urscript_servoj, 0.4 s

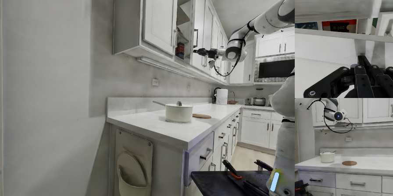R joints 17 -13 -24 -112 107 117 -110, 624 83 565, 59 77 25, -80 60 2, 0. Camera -343 581 192, 99 -11 -4, -11 -99 4
servoj([0.2963, -0.2328, -0.4153, -1.9584, 1.8667, 2.0483, -1.9254])
rq_move(255)

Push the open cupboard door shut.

servoj([0.3434, -0.0811, -0.3596, -1.8046, 1.8783, 2.1276, -1.9147])
